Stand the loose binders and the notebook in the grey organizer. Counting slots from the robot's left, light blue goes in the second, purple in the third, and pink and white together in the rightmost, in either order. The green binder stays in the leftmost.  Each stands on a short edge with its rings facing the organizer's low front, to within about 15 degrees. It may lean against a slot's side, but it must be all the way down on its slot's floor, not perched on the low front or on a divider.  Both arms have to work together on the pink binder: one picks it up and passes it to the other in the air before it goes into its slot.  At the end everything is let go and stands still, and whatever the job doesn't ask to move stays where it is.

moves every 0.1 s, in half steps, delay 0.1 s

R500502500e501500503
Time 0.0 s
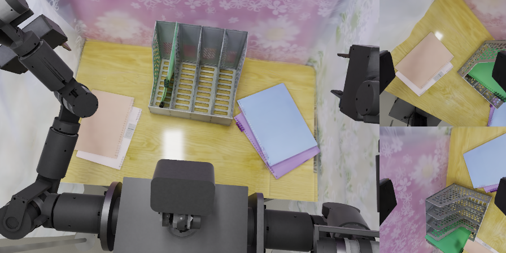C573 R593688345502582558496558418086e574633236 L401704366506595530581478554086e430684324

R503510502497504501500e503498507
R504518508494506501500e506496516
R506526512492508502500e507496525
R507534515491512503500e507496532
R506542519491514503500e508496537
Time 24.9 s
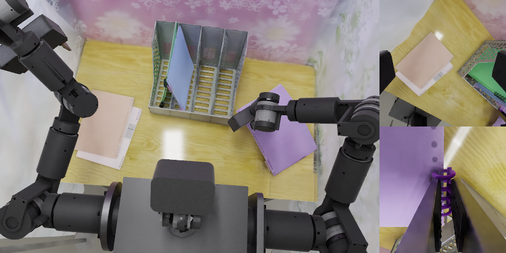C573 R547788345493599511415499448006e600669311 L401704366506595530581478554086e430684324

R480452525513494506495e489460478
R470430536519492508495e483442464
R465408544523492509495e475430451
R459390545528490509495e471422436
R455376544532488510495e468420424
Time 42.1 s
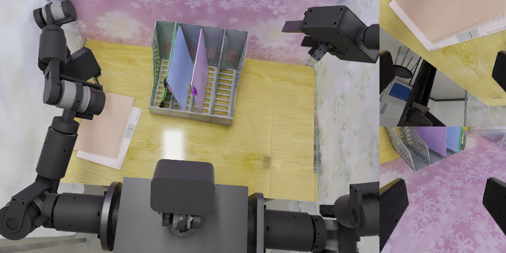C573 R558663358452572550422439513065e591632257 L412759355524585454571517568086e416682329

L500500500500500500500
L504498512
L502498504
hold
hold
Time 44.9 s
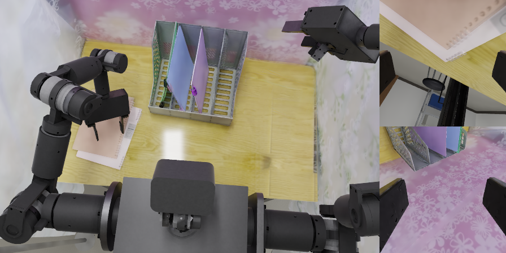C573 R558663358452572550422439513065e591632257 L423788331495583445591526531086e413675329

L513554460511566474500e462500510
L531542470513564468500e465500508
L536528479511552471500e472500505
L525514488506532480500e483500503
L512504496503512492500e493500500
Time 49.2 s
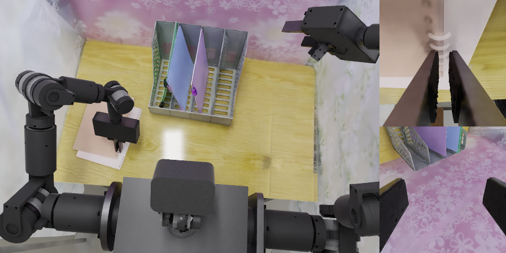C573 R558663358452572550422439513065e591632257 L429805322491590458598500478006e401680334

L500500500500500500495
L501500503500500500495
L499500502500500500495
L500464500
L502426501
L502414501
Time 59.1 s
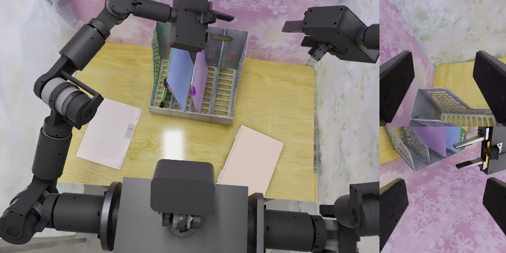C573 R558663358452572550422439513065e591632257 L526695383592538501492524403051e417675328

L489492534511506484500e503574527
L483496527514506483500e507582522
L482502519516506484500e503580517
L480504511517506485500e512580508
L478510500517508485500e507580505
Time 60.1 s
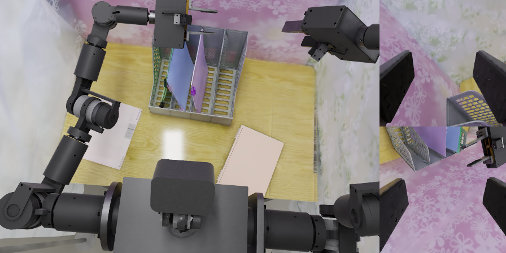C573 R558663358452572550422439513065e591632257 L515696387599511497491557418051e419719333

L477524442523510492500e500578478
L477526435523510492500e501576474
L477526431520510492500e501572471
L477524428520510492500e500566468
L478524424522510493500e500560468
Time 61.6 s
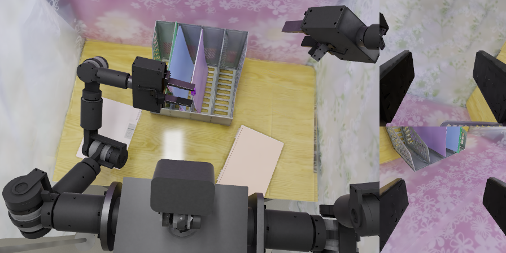C573 R558663358452572550422439513065e591632257 L499710338597501476489591459051e418759312

L499500494e501504496
hold
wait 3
L502500497501500498500e501504496
L507502493500502493500e498510489
L514502487498502489500e494518481
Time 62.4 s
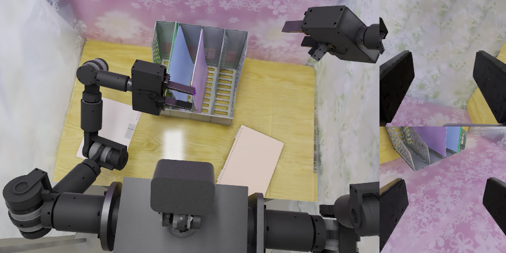C573 R558663358452572550422439513065e591632257 L499710336597500475490591461051e418761311

L520502482497502486500e492524473
L525506478495502482500e492530463
L529508476492500477500e490536454
L532510478487498476500e487538445
L534514480481496475500e487538438
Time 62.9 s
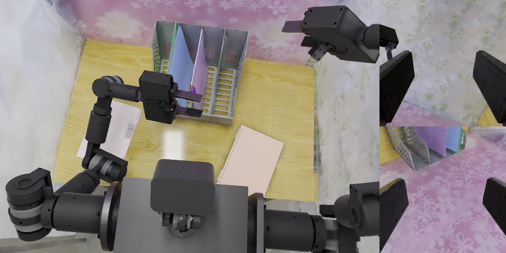C573 R558663358452572550422439513065e591632257 L506711330595482475505590457051e416768301

L535520481477494474500e486538429
L539530486472490478500e486534425
L543544491467486482500e487532418
L545562492460484487500e487526413
L548580490456484494500e488520409
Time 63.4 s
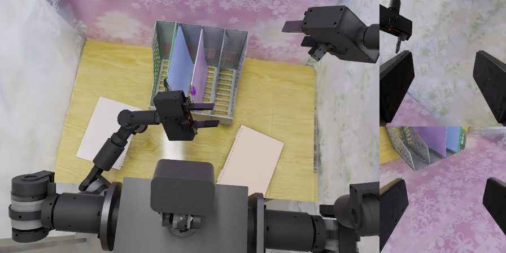C573 R558663358452572550422439513065e591632257 L517719326591458492528574439051e412777281

L553598483453484501500e489514410
L555618470453484509500e489508407
L556630451453488516500e489502410
L555636431454492521500e490496415
L550634413457496524500e493492419
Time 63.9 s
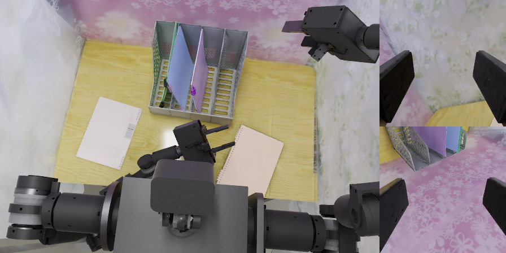C573 R558663358452572550422439513065e591632257 L533753316593471524535543416051e409779255

L545626400461502524500e493488427
L539612391467504523500e496486436
L531592392471506521500e494486445
L522572406475508519500e495486458
L514548427484506513500e497490469
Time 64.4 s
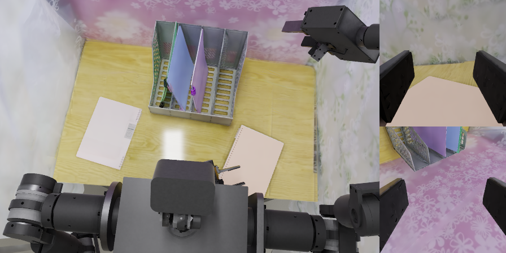C573 R558663358452572550422439513065e591632257 L542779291597497525525523406051e408777240

L506526456493504507500e498494482
L501510484e499498494
hold
hold
hold
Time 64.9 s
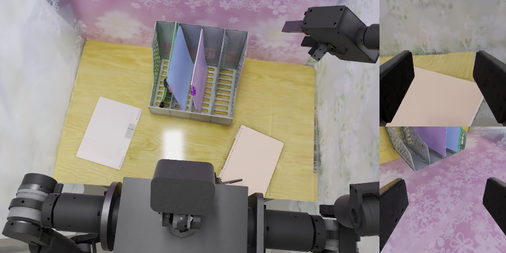C573 R558663358452572550422439513065e591632257 L544784282597502523522519404051e407775236

hold
L503502495503502502500e502500501
L510512482513506509500e502504508
L517524468527510517500e501506520
L522534457540514523500e503510531
L521546456551518528500e501512540
L515552461562518531500e500514549
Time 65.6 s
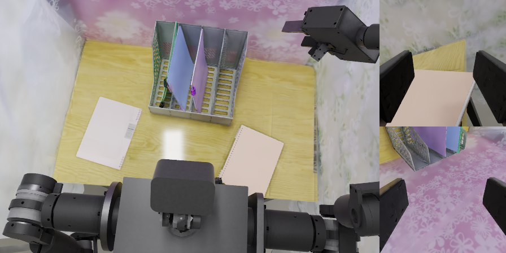C573 R558663358452572550422439513065e591632257 L548790275598512516509544411051e408777240

L509552472570514529500e501512552
L505546482575514525500e503510551
L500536493578512520500e502508550
L498524499575510515500e502506550
L497514501574510510500e501504547
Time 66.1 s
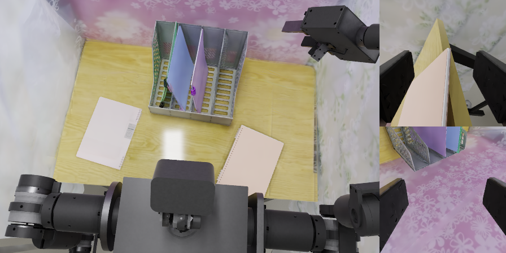C573 R558663358452572550422439513065e591632257 L550802269595526517483589459051e408779254

L494504501563508505500e501502540
L496498499552508502500e500500532
L497496498537506499500e500500524
L497496498523504499500e501500516
L498498499510502500500e501500506
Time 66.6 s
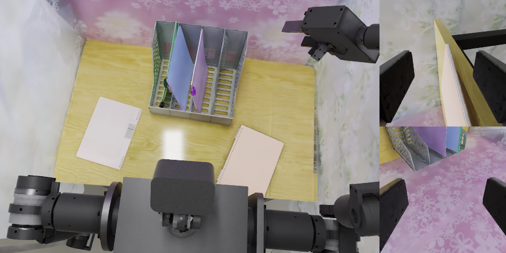C573 R558663358452572550422439513065e591632257 L549803268596519522479598506051e409780263

hold
hold
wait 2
L510502502e511498498
L534508511e536494501
L556512514e560486505
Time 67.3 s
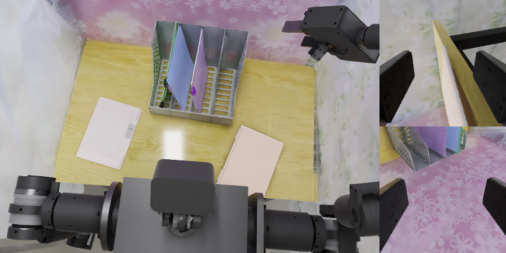C573 R558663358452572550422439513065e591632257 L550804268596519522479597509051e411779263

L565510518e571480506
L558508518e565478504
L538504512e542484502
L515500503e518494503
hold
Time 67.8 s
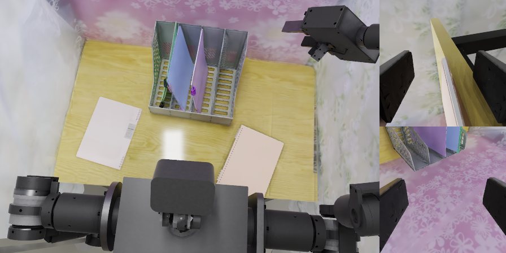C573 R558663358452572550422439513065e591632257 L563807272596518522479597509051e424775264

hold
hold
hold
L500500500500500500460
L500500500500498500460
L500500500500498500472
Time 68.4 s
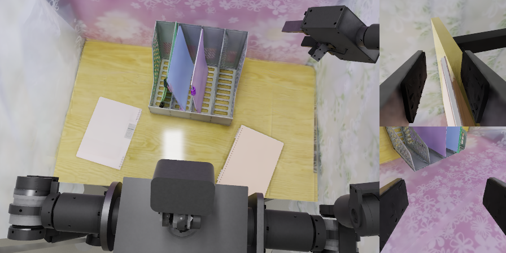C573 R558663358452572550422439513065e591632257 L563807272596518522479597510022e425775265

L500500500500500500485
hold
hold
hold
hold
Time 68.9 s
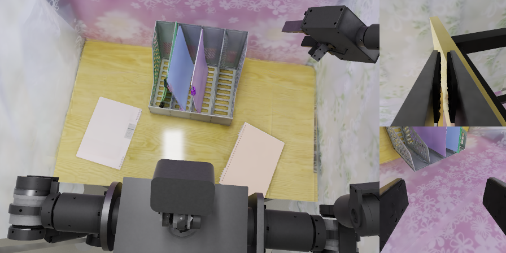C573 R558663358452572550422439513065e591632257 L563807273596519522479597509004e424775263

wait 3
L500484490504500498497e495502489
L494444469516500491497e484506460
L485408463527498485497e471508426
L473396476535490488497e465504410
L466410493535486492497e469496415
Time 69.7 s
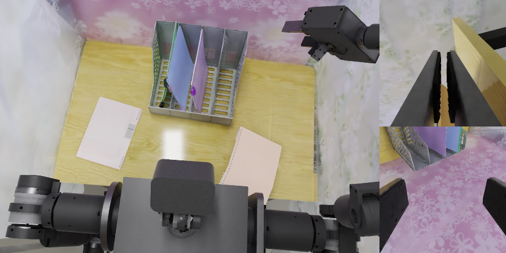C573 R558663358452572550422439513065e591632257 L561792267596508526486596525004e421776255

L472444502521488495497e478494444
L488482499510494500497e492496477
hold
hold
hold
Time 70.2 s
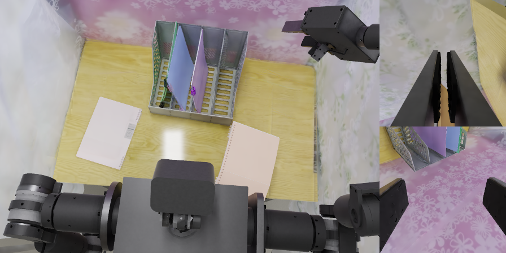C573 R558663358452572550422439513065e591632257 L557782267594501533486592537004e417776244

hold
L499494512510500502497e498502506
L497476537541502507497e495506521
L494458564577500512497e492510536
L490454581598496517497e492512546
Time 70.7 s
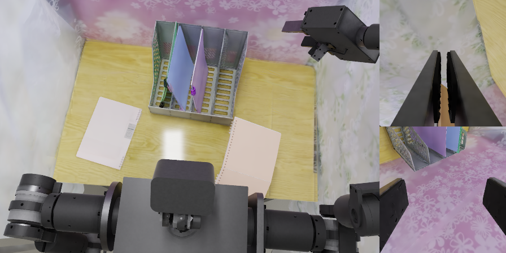C573 R558663358452572550422439513065e591632257 L556779272595497532483580558004e416776246

L488454584601494519497e491510548
L488462574587492519497e492508543
L491478548554494513497e495504528
L496492519519498504497e498502510
hold
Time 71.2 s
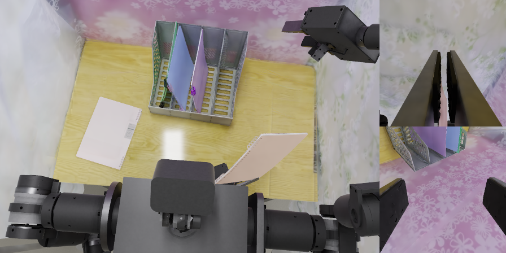C573 R558663358452572550422439513065e591632257 L554769290594487532471519594004e414778256

hold
hold
hold
L499496504e500500500
L495486518507494497497e501500506
L489474541515488496497e502500511
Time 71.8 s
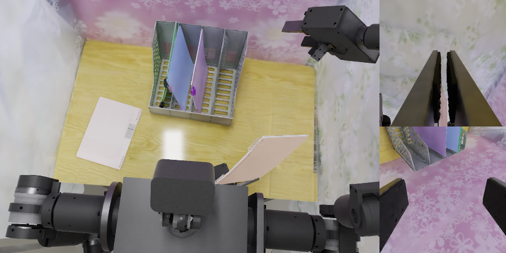C573 R558663358452572550422439513065e591632257 L553769291594486532470516594004e414779257

L482462561519482494497e503500517
L475454575523476494497e504500522
L467450589526472494497e505500525
L459448598529468496497e505498528
L451446605529462501497e504498529
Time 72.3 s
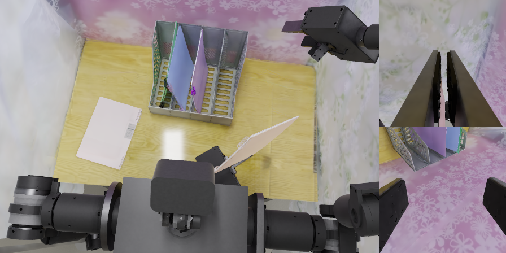C573 R558663358452572550422439513065e591632257 L546757310584473547451497587004e415779262

L445450608526460501497e506498531
L439458606522458503497e506496531
L436464599520458506497e505496528
L437470590517462507497e505496525
L442476577514464507497e504496522
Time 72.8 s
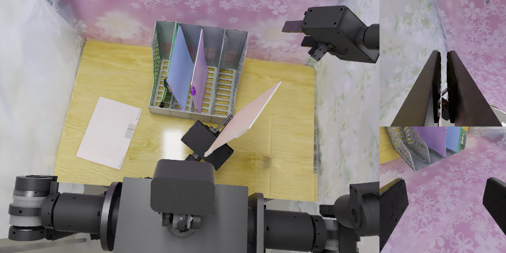C573 R558663358452572550422439513065e591632257 L530746339563463568422475558004e416778270

L451482563510470507497e504496519
L462488547505478506497e503498514
L477494526502488504497e500498507
L493498507e501500503
hold
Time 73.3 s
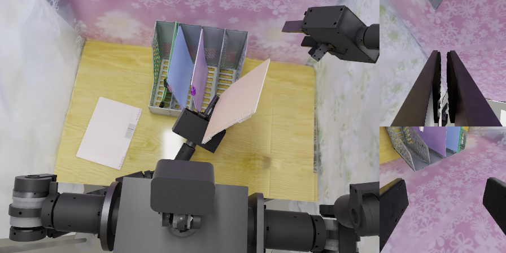C573 R558663358452572550422439513065e591632256 L520742351550461578414467539004e417777274

hold
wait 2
R484502477496500499500e495498487
R451506420486504500500e479492446
R429520363476510496500e460492404
R434538340474516489500e450500383
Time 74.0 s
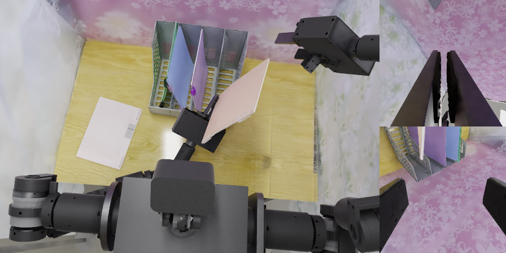C573 R551665346454576545422441521065e588632250 L520742352550461578414467539004e417777274

R457548355478520487500e453510392
R482536410485516490500e469512430
R496512468496506495500e488506475
R499502494
hold
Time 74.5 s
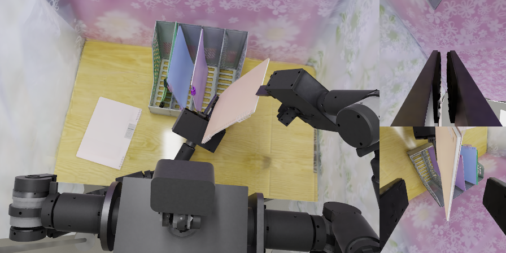C573 R543673321465585538422451538065e580633231 L520742352550461578414467539004e417777274

hold
hold
R485524521495500497500e484498523
R460574555490498490500e452496562
R458588556490496490500e447500563
R480546525495498494500e474502531
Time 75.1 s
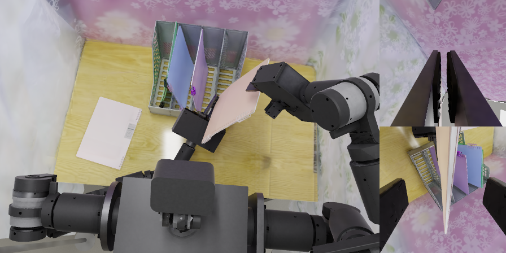C573 R538683328468588534419456539065e575632237 L520742352550461578414467539004e417777274

R497510505
hold
hold
hold
R500500500500500500460
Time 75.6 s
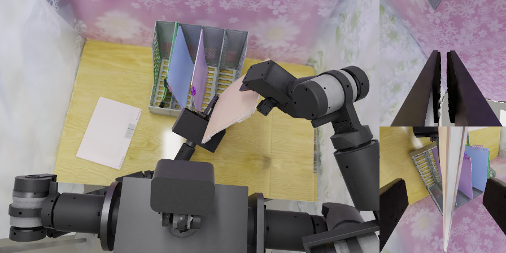C573 R536687330470590532418458539065e572633240 L520742352550461578414467539004e417777274

R500500500500500500460
R500500500500500500460
R500500500500500500471
R500500500500500500495
hold
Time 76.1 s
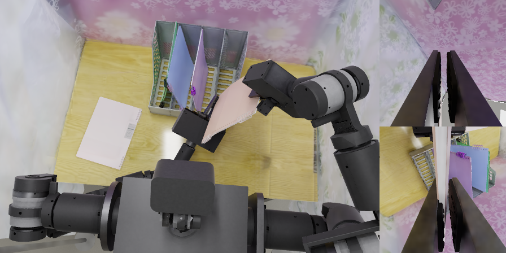C573 R536686330470590532418458539004e572633240 L520742352550461578414467539004e417777274

hold
hold
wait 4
L500500500500500500540
L500500500500500500540
L500500500500500500529
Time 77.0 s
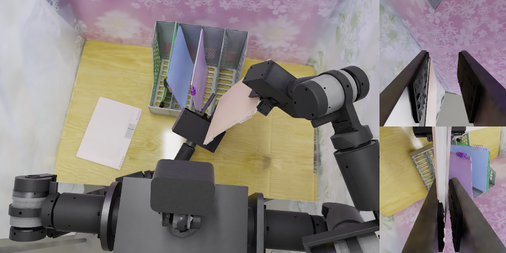C573 R536687330470590532418458539004e572633240 L520742352549461578414467539033e417777274

L500500500500500500509
hold
hold
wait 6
L500504500502502504500e494502501
L500514493504506512500e477506498
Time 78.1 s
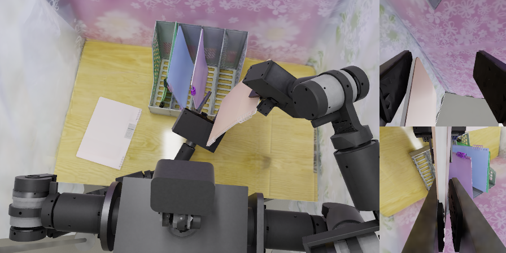C573 R536687330470590532418458539004e572633240 L520742351550461577414467539051e416777274

L499526484505512521500e457512495
L495538479508516527500e442514492
L489544473510518531500e434512490
L487546466510518534500e432510489
L484546467512516532500e435506489
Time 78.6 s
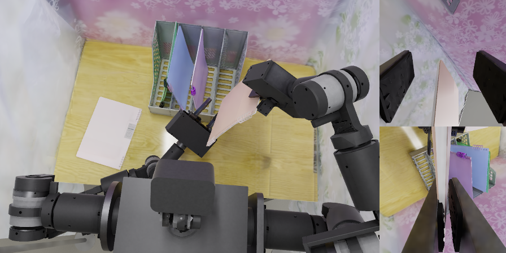C573 R536687330470590532418458539004e572633240 L519750346568469567430446546051e404780272

L483538471509514526500e448502491
L488524482506508516500e469500493
L496510492501502506500e490500498
hold
hold
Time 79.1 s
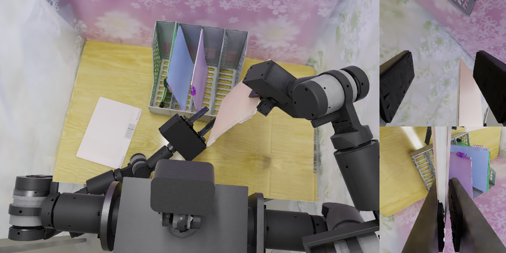C573 R536687330470590532418458539004e572633241 L516756341577477560443432547051e394780271

hold
hold
R502504504501500498498e499500504
R507516517501496488498e502498518
R512532535502490480498e503498541
R513544551502486472498e503498556
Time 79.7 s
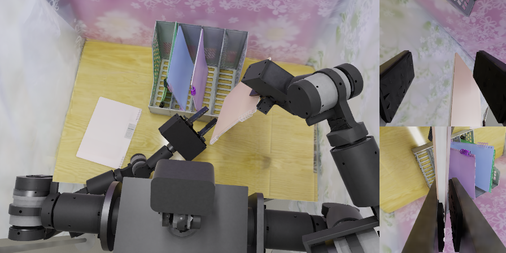C573 R538689333475591532415463537004e572633244 L516756341577477560443432547051e394780271

R511546561506480467498e502502567
R504548568508476467498e503506573
R493544573509474470498e502510577
R481540572510472475498e502514574
R472534565511472481498e502516567
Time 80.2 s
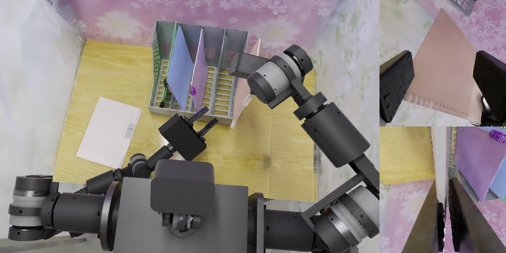C573 R538701350494593536402488516003e572634262 L516756341577477560443432547051e394780271

R468526556511476484498e500516556
R471518541510482490498e500514542
R481510524506488495498e500508524
R494504508e500504510
hold
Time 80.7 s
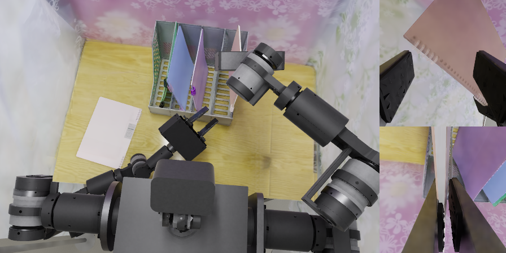C573 R532706362497590542400498498003e573637274 L516756341577477560443432547051e394780271

hold
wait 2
R503516509499504502498e499504512
R513558534499512504498e500514532
R521606554501518506498e501524552
R525640552498520506498e503532563
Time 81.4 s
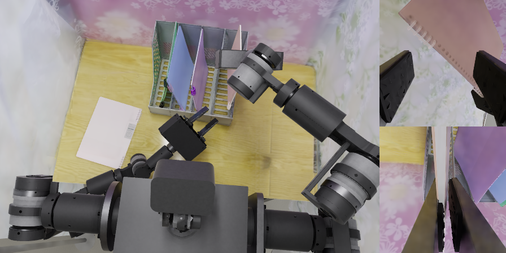C573 R533715367497590543400495505003e573639278 L516756341577477560443432547051e394780271

R521648536497518508498e503536563
R514628519497512508498e501534552
R505584506497504505498e502522533
R502532501e501510513
R500506500
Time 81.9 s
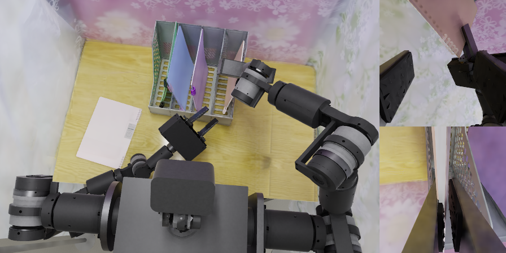C573 R537745373497591541402489516003e574646291 L516756341577477560443432547051e394780271

hold
hold
hold
R500498500500500500515
R500500500500500500515
R500500500500500500505
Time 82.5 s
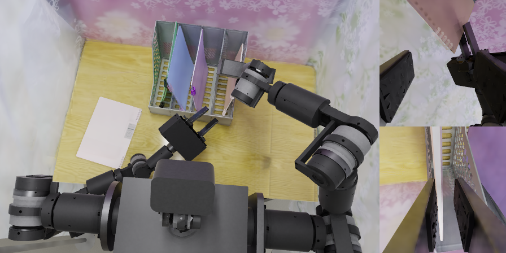C573 R537745374497591541402489516015e574647291 L516756341577477560443432547051e394780271

hold
hold
hold
R501456491500500500540
R502410480500500500540
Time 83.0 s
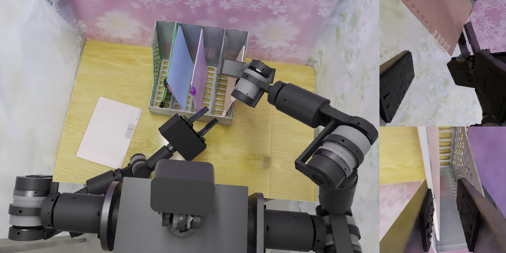C573 R537743373497591541402490517029e574646291 L516756341577477560443432547051e394780271

R499440487500500500527
R499488497500500500511e517500504
Re514502507
hold
hold
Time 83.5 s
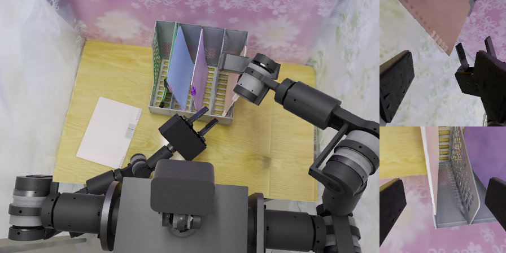C573 R537733372497591542402490516069e578643287 L516756341577477560443432547051e394780271

hold
R505482503501502503500e505496496
R514436512503508507500e513488485
R522382513504514512500e522482472
R530338502502514518500e532476461
R530310482502510526500e538474453
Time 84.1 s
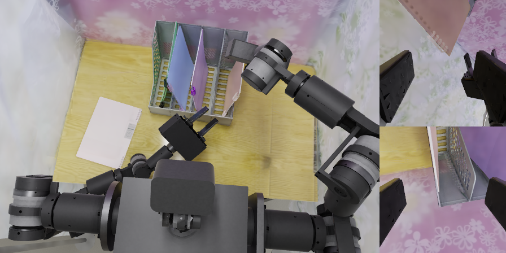C573 R541715373494590543404483523069e582641283 L516756341577477560443432547051e394780271

R527298458504502529500e539474447
R526306438504494529500e536478447
R523330428505488525500e532484454
R517372434506486519500e526488462
R511424456505492511500e517494475
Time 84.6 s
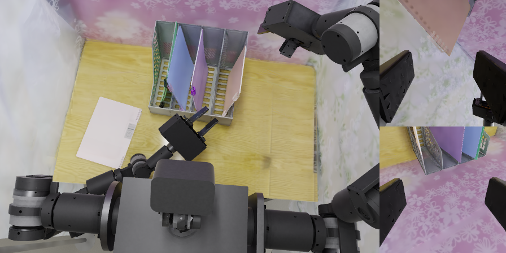C573 R547666359471584545411459519069e591635271 L516756341577477560443432547051e394780271

R505472482e507498490
R502496497
hold
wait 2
L504498501500502500500e500498507
L514494497498508499500e501498520
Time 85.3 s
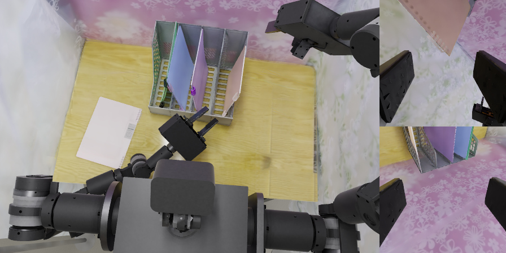C573 R549659355467583546412456516069e592634268 L516756341577477560443432547051e394780272

L526488494497514501500e503494534
L538484490494520501500e506490548
L549482485492526502500e508486562
L556480478492530504500e509478575
L558480472490534508500e510470585
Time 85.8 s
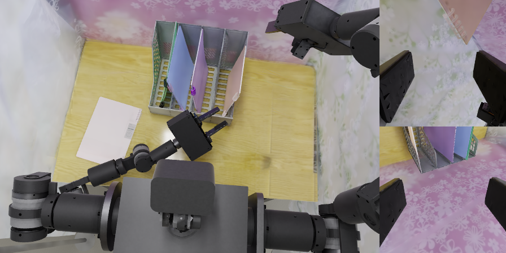C573 R549659355467583546412456516069e592634268 L526752338587481545454435561051e395777283

L557484464488538511500e511460590
L554490457487538515500e512450596
L546496454488538524500e513438594
L534504451485538529500e512426596
L519512452488536535500e511412593
